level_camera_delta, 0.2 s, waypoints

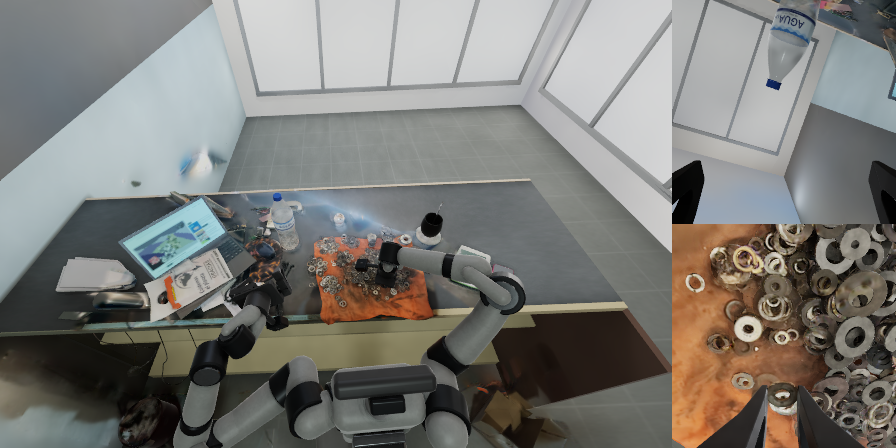R 149 899 480, 0 100 1, 31 -1 95, 16. L -205 618 361, -7 35 93, -92 33 -19, 89. Camera 950, -2 76 65, 100 3 0

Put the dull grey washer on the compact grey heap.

R481477534513475499484
